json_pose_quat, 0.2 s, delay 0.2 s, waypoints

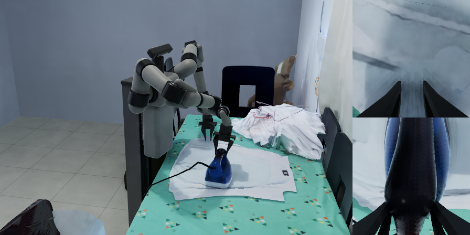R 393 -49 115, -6 -27 -96, 96 24 -13, 44. L 181 288 17, 28 -48 -83, -87 -49 -1, 26. Base. Camera 982 -1566 880, -45 83 -34, 88 48 0
{"right": {"position": [0.393, -0.049, 0.115], "rotation": [0.058, 0.604, 0.785, -0.126], "gripper": 0.044}, "left": {"position": [0.181, 0.288, 0.017], "rotation": [0.143, 0.827, -0.482, 0.252], "gripper": 0.026}, "base": [0.000, 0.000, 0.000]}

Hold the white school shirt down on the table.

{"right": {"position": [0.393, -0.036, 0.110], "rotation": [0.062, 0.606, 0.783, -0.129], "gripper": 0.000}, "left": {"position": [0.180, 0.286, 0.015], "rotation": [0.142, 0.828, -0.482, 0.251], "gripper": 0.027}}
